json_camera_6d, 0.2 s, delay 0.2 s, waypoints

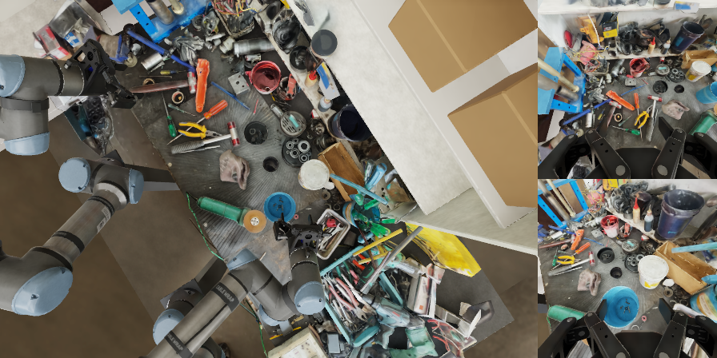R 87 118 1015, -5 -59 81, 99 8 12, 88. L -364 -263 849, 43 -23 87, 51 86 -3, 88. Camera 1261, -1 -3 -100
{"right": {"position": [0.087, 0.118, 1.015], "rotation": [0.139, -0.803, -0.580, 0.989, 0.083, 0.121], "gripper": 0.088}, "left": {"position": [-0.364, -0.263, 0.849], "rotation": [0.745, -0.456, -0.487, 0.509, 0.860, -0.028], "gripper": 0.088}}

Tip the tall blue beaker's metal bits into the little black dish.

{"right": {"position": [0.091, 0.084, 1.091], "rotation": [-0.119, -0.672, -0.731, 0.971, -0.232, 0.055], "gripper": 0.088}, "left": {"position": [-0.364, -0.263, 0.849], "rotation": [0.745, -0.456, -0.487, 0.509, 0.860, -0.028], "gripper": 0.088}}
